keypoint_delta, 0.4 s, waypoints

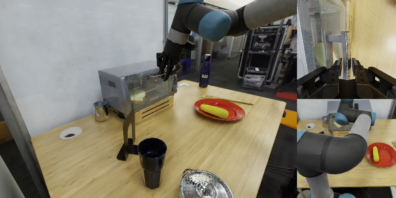R 65 165 628, -26 93 25, 67 37 -64, 22. Camera 401, -1 41 91, 100 2 0

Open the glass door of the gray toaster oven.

R585580421450437547432459564
